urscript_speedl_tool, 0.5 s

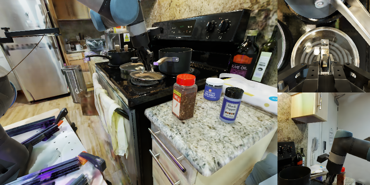R 33 158 610, 22 97 12, 47 1 -88, 16. Camera 213, -3 43 90, 100 6 0

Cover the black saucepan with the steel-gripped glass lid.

speedl(in_tool([0.035, -0.026, -0.195, -0.01, 0.17, -0.01]), a=5)
rq_move(255)
